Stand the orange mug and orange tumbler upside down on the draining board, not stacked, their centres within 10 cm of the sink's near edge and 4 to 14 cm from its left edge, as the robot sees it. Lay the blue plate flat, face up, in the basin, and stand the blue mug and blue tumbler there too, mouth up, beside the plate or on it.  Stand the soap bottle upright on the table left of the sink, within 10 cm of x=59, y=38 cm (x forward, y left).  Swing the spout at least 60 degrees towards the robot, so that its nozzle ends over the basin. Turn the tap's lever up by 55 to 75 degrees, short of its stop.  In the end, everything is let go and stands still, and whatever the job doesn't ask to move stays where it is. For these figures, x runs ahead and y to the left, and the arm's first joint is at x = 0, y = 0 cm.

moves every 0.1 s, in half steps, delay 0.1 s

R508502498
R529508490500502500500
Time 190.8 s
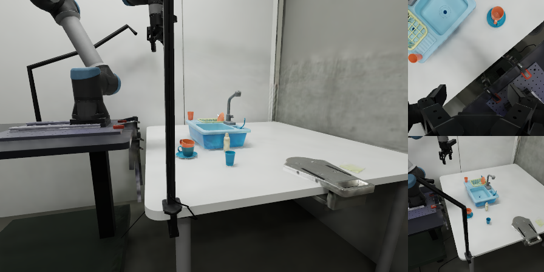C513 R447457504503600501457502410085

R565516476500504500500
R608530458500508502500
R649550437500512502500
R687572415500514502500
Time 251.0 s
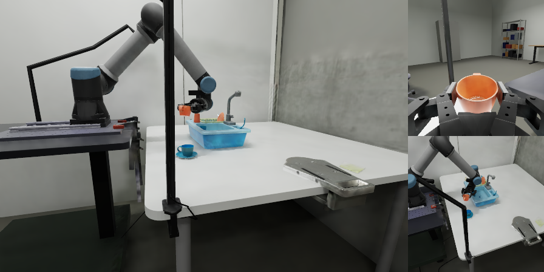C513 R481518470474501403403501526053

R593478695498362500490
R576480716500366500490
R555482733500370500490
R534482744500374500490
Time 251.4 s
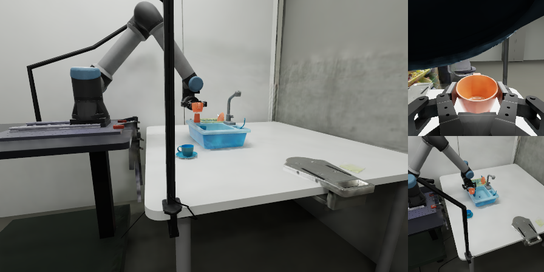C513 R493516491531500405405501469053

R510484750500380500490
R488484749498386500490
R468484740498394500490
R451486727498402500490
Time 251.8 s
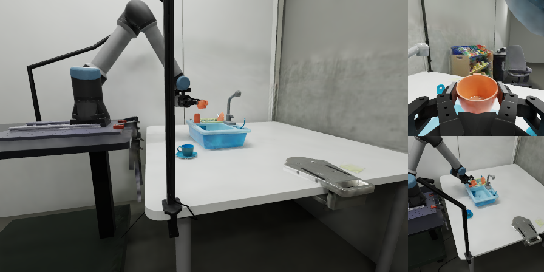C513 R496515520573500432432501427053

R438486710498410500490
R431488688500420500490
R429490662500430500490
R432492636500442500490
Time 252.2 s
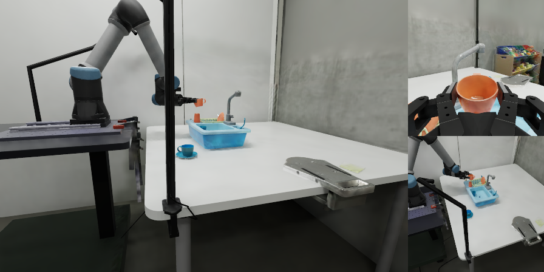C513 R491513545594500465465500406053

R442492605500454500490
R454492577500468500490
R469494548500478500490
R482494527500488500490
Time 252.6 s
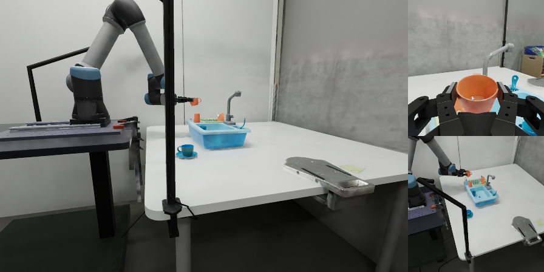C513 R484513559599500485485500401053

R489494515500494500490
R494494506
R496496502
R496496502
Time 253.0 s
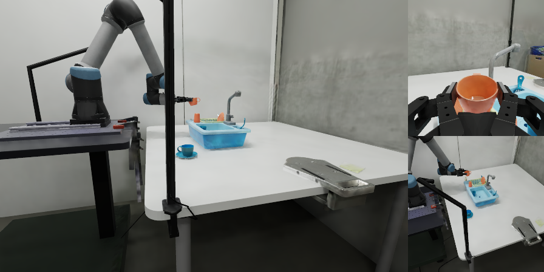C513 R482513562599500488488500401053

R496496500
R498498500
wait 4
R500500500546500495490
R500500500590500489490
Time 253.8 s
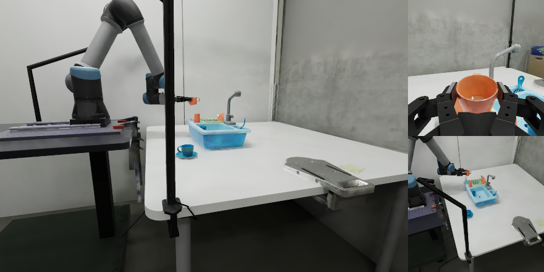C513 R482512562599500489489500401053

R500500500631500484490
R500500500659500481490
R500500500673500480490
R500500500681500480490
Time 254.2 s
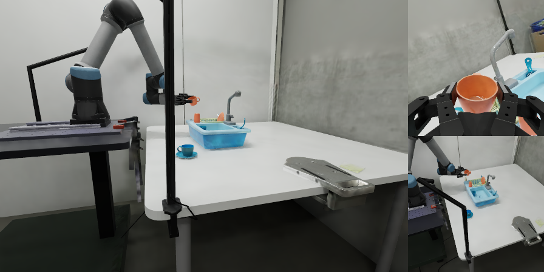C513 R482512562599500489490545411053

R500500500685500479490
R500500500691500479490
R500500500695500477490
R500500500699500477490
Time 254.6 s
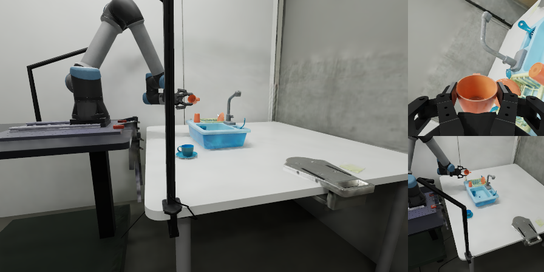C513 R482512562599500489495592461053

R502500500705500476490
R502500500709500476490
R502500500713500476490
R502500500717500476490
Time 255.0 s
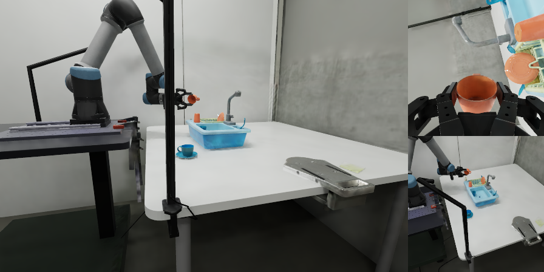C513 R482512562599500489503595530053

R502500500723500475490
R502500500727500475490
R502512500687500479490
R502524500647500484490
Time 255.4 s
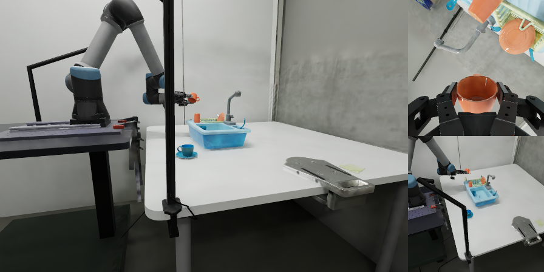C513 R482512562599500489509553584053

R502536500605500488490
R502544500568500492490
R500548500536500496490
R500552498518500499490
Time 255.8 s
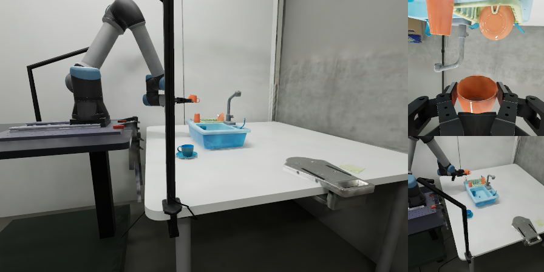C513 R482515562599500489511505599053

R500554498508500500490
R500552498
R500552498
R500552498
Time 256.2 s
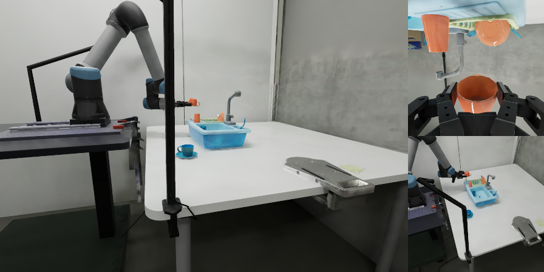C513 R482521562599500489511500599053

R502552500
R502550500
R502550500
R502552500
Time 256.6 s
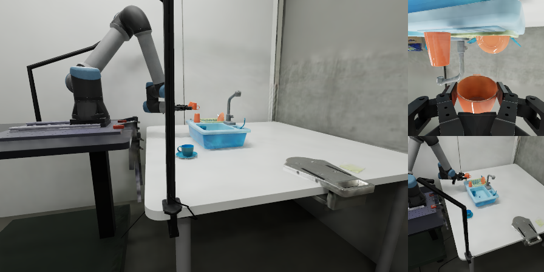C513 R482526562599500489511500599053

R502552500
R502550500
R502550500
R502552500
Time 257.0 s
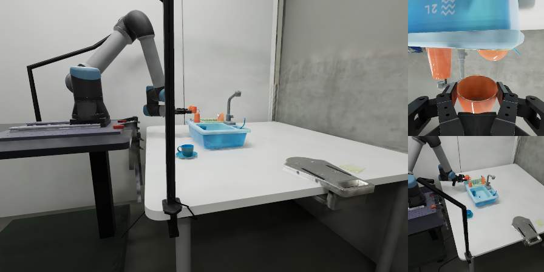C513 R481532562599500489511500599053

R502552500
R502550502
R504544502
R504540502
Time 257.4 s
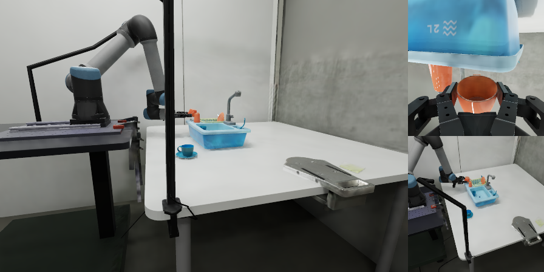C513 R481538562599500489511500599053

R502532500
R502524500
R502518500500500500517
R502512500500500500517
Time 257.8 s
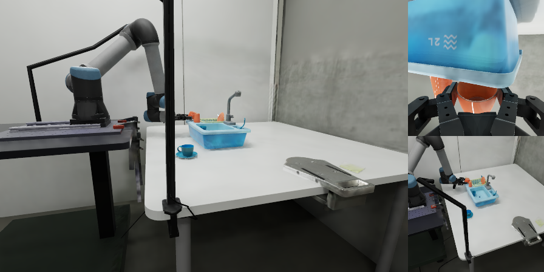C513 R482541562599500489511500599053

R502508500500500500517
R502506500500500500517
R502506500500500500512
R502504500
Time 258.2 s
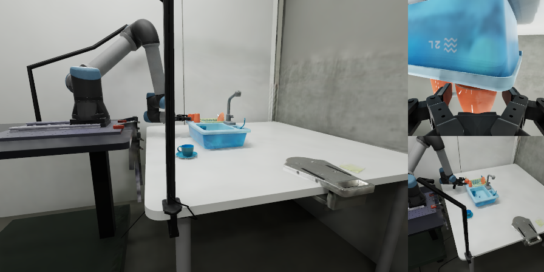C513 R482542562599500489511500599070

hold
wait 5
R500466500
R500430500
R500396500500500500515
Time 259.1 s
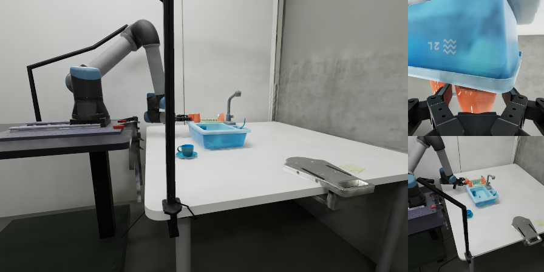C513 R482542562599500489511500599070

R498372498500500500515
R498394498500500500515
R498424498500500500515
R498454498
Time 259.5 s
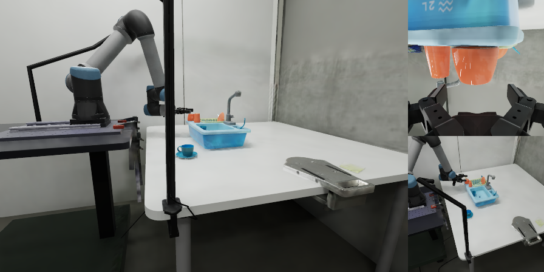C513 R482529562599500489511500599084

R498474498
R498486498
R498490498
R498494498
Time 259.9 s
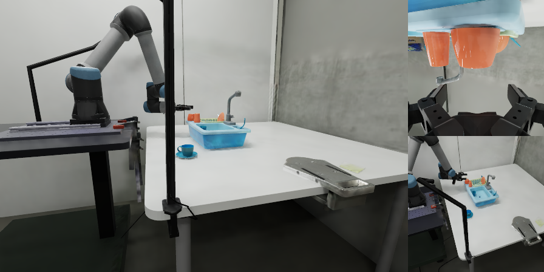C513 R482526562599500489511500599085

R498496498
hold
hold
hold
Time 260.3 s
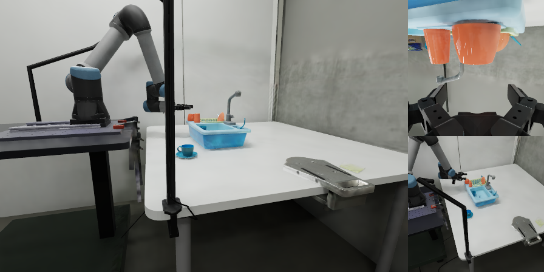C513 R482525562599500489511500599085

hold
R502500496500502500500
R509494479500508498500
R517488455502518494500
R526478422504530492500
R534468388507544488500
R536460352509556483500
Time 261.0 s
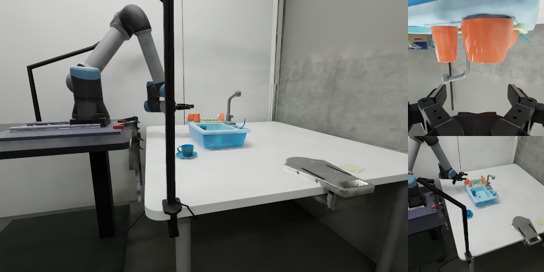C513 R483524557598499483517499598085

R532456320513568481500
R522454290517580479500
R509458267521592479500
R488466248525600479500
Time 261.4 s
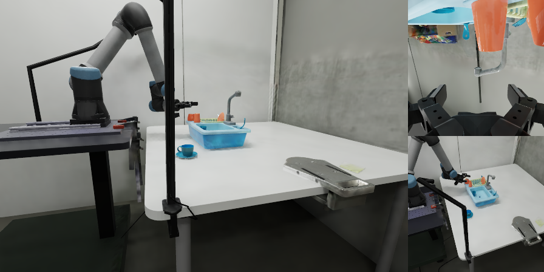C513 R488518537590493457542492590085

R465476238531608478500
R441492237535614480500
R447500301529590484500
R429514310535592484500
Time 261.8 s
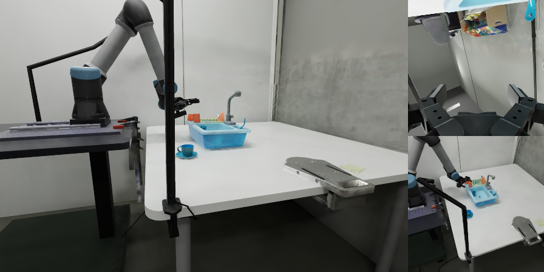C513 R485515506563493422575478562085

R414530321541596484500
R396548320549606481500
R382568328559612479500
R377588351567616474500
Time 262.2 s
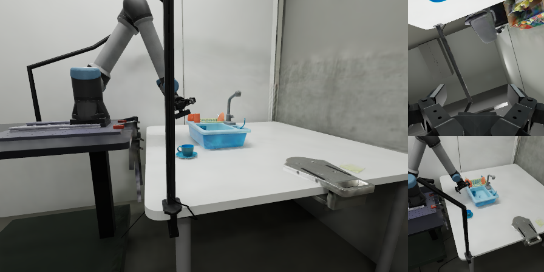C513 R475518483527504404591465524085

R383602380575614472500
R399614412580610467500
R421618442584602463500
R450618467586594459500
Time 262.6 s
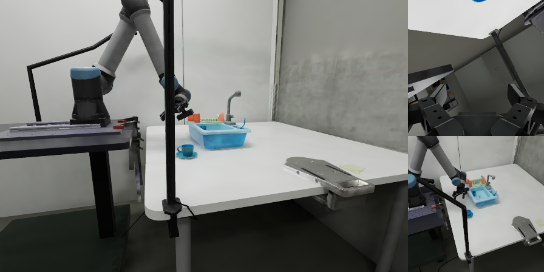C513 R461529466482532407584456468085

R479612487585586453500
R510602501585578449500
R539588508583570445500
R563570510579560441500
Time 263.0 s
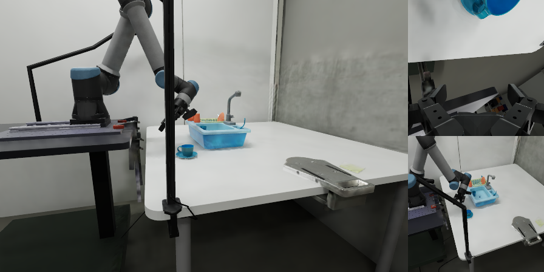C513 R456543463460566436556462426085

R581552509573552440500
R594534505567544440500
R600518500559536441500
R602504494553530443500
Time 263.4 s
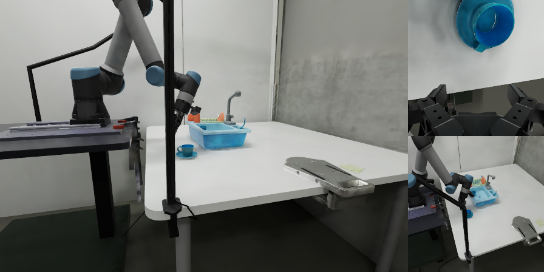C513 R464550465468590470528479406085

R598492490545524445500
R589484487537520452500
R577480486530516458500
R563480486522510467500
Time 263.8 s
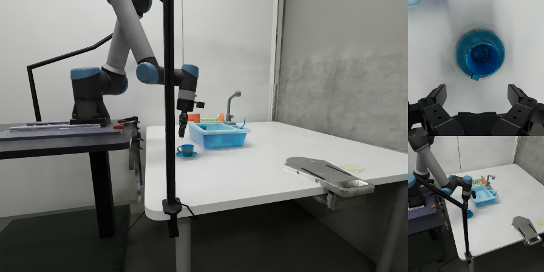C513 R475550464487599492514493401085

R545484489515508475500
R530488492509504483500
R518494495505502490500
R510496497
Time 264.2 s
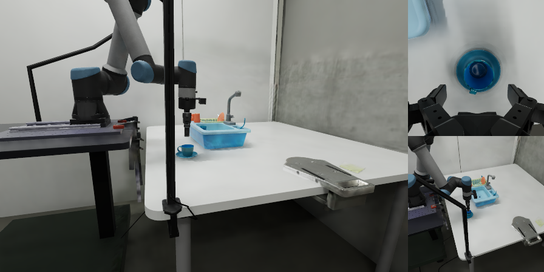C513 R481548463498600499510499400085

R504498500
hold
hold
hold
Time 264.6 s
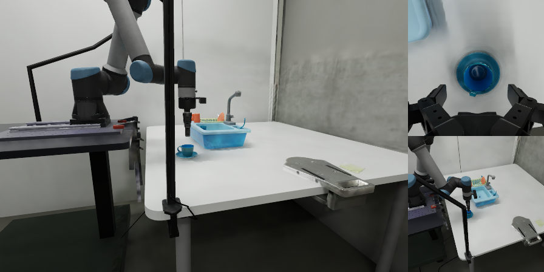C513 R482548462500600500509500400085

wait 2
R500512498
R500524498
R500536498
R498544496500500502494
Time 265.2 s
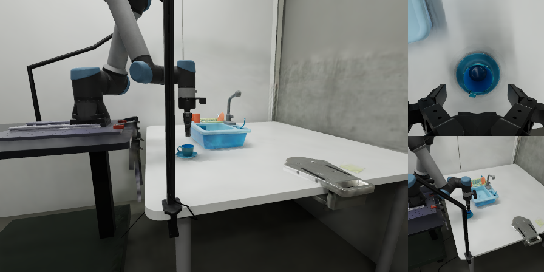C513 R483549462501600500510500400085

R498550496500500502494
R496552496500500502494
R496554498
R496554498
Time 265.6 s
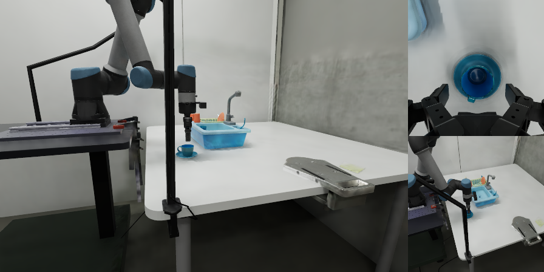C513 R483554462501600500510500400079

R496554498
R496548500
R496542500
R498532500
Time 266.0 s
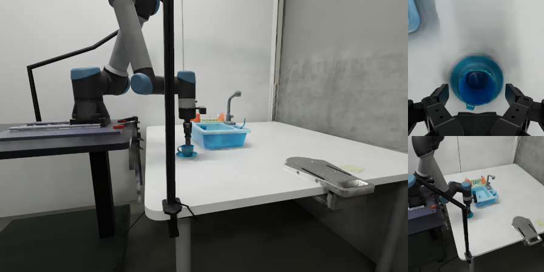C513 R482559462501600500510500400079

R498526500
R498518500500500502460
R498512500500500502460
R500508498500500502460
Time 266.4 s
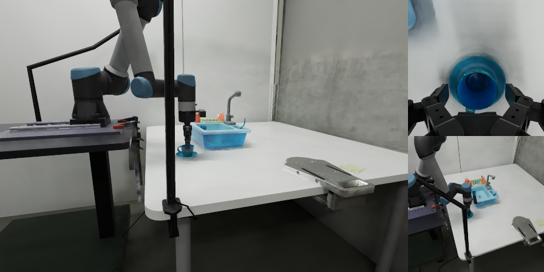C513 R482562462500600500510500400078

R500506498
R500506500500500500460
R498504500500500500460
R498504500500500500460
